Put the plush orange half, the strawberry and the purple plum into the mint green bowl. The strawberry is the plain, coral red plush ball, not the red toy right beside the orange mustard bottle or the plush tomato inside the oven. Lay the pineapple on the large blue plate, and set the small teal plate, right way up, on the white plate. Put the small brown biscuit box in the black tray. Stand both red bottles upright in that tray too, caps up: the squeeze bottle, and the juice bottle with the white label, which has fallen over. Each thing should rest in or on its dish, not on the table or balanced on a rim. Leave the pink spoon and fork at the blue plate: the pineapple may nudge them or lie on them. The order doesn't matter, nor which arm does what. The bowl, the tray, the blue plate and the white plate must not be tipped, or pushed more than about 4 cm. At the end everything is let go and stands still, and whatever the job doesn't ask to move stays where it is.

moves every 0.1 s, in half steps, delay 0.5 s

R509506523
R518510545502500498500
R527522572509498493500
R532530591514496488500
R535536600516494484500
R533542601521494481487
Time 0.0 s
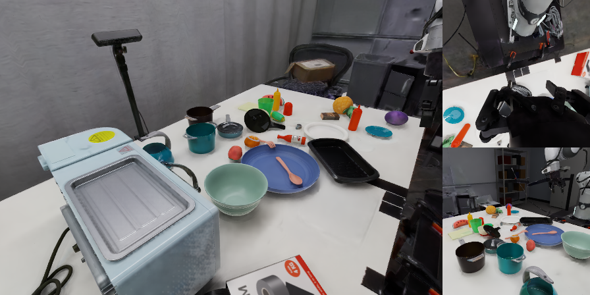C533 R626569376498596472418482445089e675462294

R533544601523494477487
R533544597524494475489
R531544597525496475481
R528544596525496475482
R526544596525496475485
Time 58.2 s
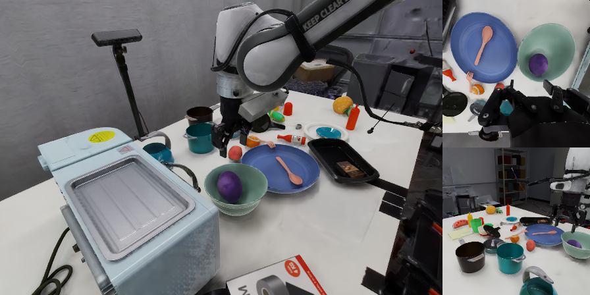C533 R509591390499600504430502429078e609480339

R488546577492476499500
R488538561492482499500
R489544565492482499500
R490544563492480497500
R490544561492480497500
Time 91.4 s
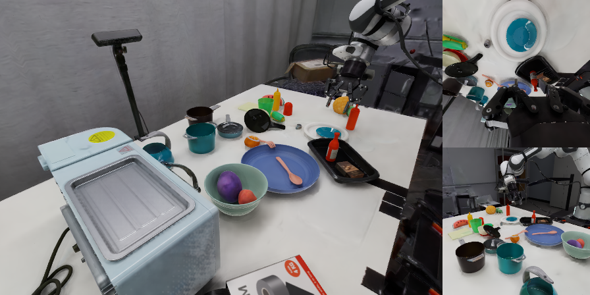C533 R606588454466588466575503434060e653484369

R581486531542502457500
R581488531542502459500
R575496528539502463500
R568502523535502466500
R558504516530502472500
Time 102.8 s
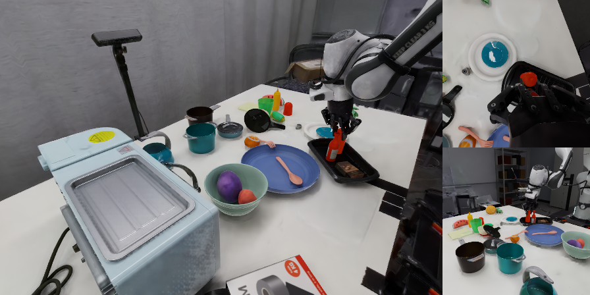C533 R605605433530594515548499412036e636469345

hold
hold
hold
R495476493
R487452490
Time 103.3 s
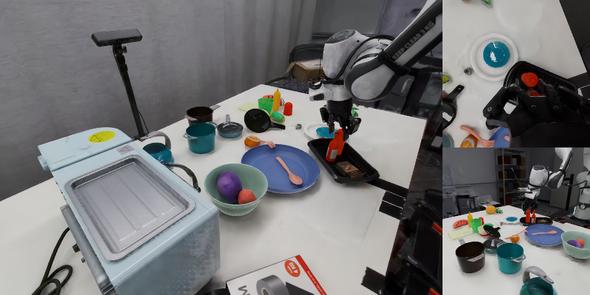C533 R605605434529594516548500412055e636469345

R481420491
R477394489
R494402511496494497500
R516422534497490496500
R531446555495486493500
R532470547495490495500
R537478555495484493500
R538484566493478489500
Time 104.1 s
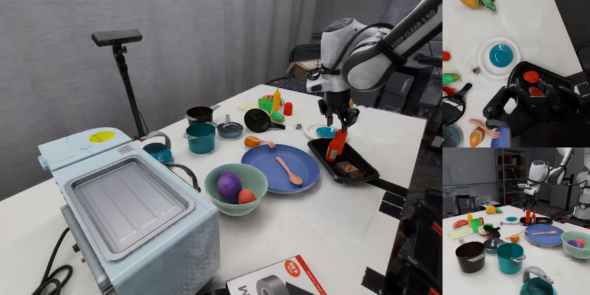C533 R602596436530594517548501412055e636468343

R540484578494472485500
R534488565496476487500
R533488569496476485513
R537486573496472485513
R541482584496470483511
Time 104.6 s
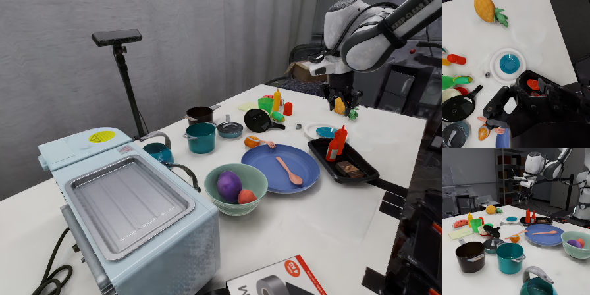C533 R606586445531593520555500416055e638467342

R533486567496476487500
R535488571496476487510
R536488575496472485510
R541486586496468483508
R533490569498476488500
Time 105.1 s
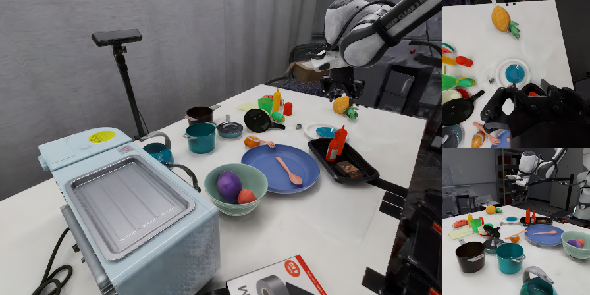C533 R612583458534591525568495427068e638470347

R533494573498474488509
R534496579498472488509
R538496592498468488507
R530500577499474492500
R532514579499474492500
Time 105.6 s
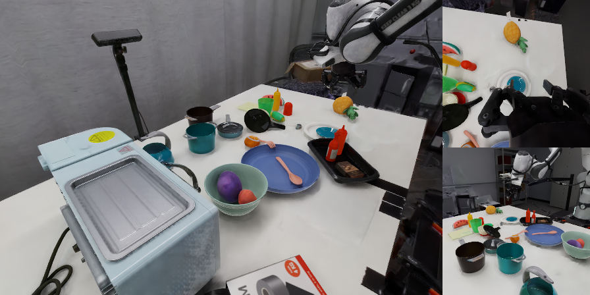C533 R619579471537588530578488439078e638473352

R534526581499470490500
R537536590500466488500
R531532573499474490500
R532534575499474490500
R532534581499470490500
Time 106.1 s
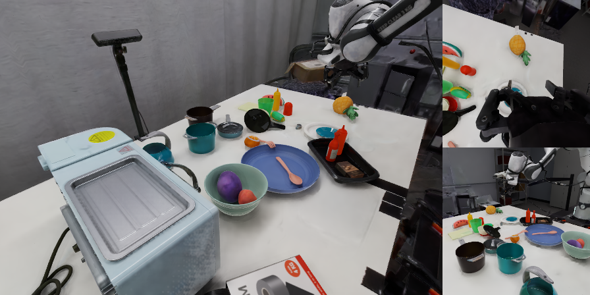C533 R625578483539586534585481451087e638477358

R535534589499466490500
R528530574501474492500
R532532577501474492500
R530532579501474492500
R530532579501476492500
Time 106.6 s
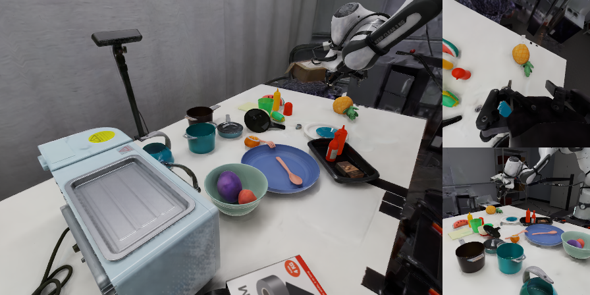C533 R632583495539583540590474466087e639483365

R528530574501478492500
R520524559501484496500
R515522550500488498500
R512520544500490500500
R511518540502492500500
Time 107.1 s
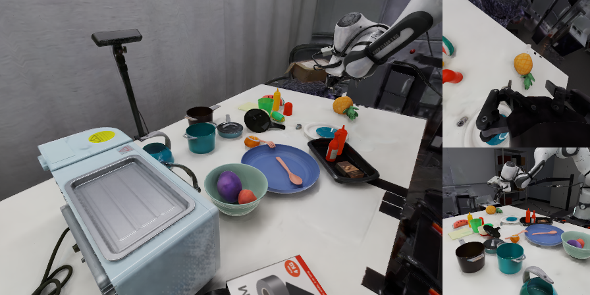C533 R638588507537581545593468481087e641490372

R509518536502494502500
R508518531502494502500
R508516529500494502500
R508516527499494504500
R510516528499496504500
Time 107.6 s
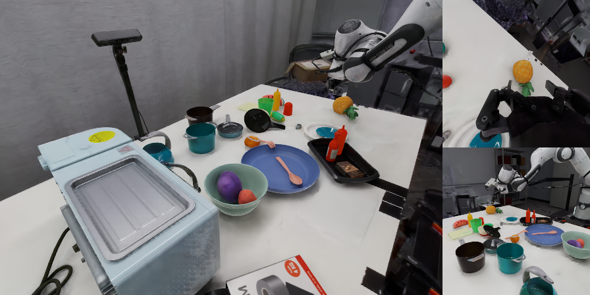C533 R642591516537579548593464488087e642497377

R507514521499496504500
R504512517499496506500
R500510512499498506500
R499508510499498506500
R499508508499498506500
